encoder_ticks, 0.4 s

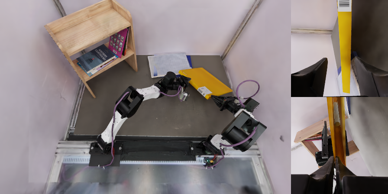R joints -46 79 32 -3 -69 61, 288 -356 139, 82 49 -29, -41 16 -90, 3. L joints -47 135 97 22 33 82, 408 -222 122, 15 -96 -25, -33 19 -93, 46. Camera -153 45 938, 48 2 -88, 1 -100 -2
1530,2951,2413,2013,1265,2743,3,1513,3589,3157,2295,2419,2983,46

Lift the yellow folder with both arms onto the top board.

1530,2951,2415,2013,1265,2743,0,1513,3587,3148,2285,2412,2981,46
